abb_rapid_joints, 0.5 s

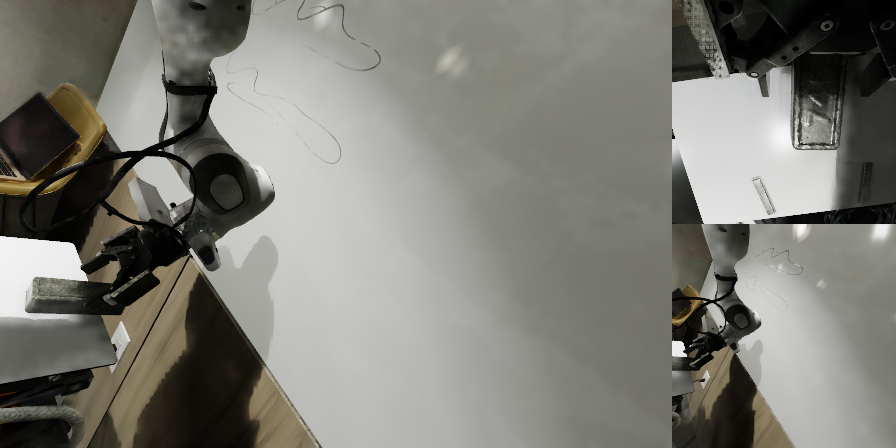R joints -3 26 2 -124 4 113 8, 386 19 79, -60 9 -79, -17 -99 2, 88. Camera 149 -445 511, 84 49 -24, 53 -66 53
MoveAbsJ [-2.7,26.0,2.4,-123.8,3.8,113.2,7.6], vmax, fine, tool0;
g_MoveTo 88.0;

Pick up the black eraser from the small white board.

MoveAbsJ [-2.7,26.9,2.4,-123.6,3.7,113.7,7.5], vmax, fine, tool0;
